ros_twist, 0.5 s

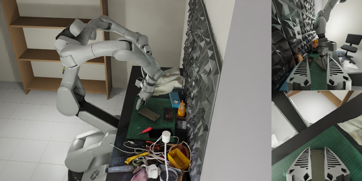R 392 13 42, -26 18 -95, 58 81 0, 60. L 449 137 218, 24 -91 -35, -97 -26 0, 85. Camera 525 -1549 1244, -9 82 -56, 99 11 0

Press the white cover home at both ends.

right_twist: {linear: {x: 0.087, y: -0.063, z: 0.053}, angular: {x: 0.00, y: 0.01, z: 0.02}}
right_gripper: {position: 0.086}
left_twist: {linear: {x: 0.000, y: 0.000, z: 0.000}, angular: {x: 0.00, y: 0.00, z: 0.00}}
left_gripper: {position: 0.086}
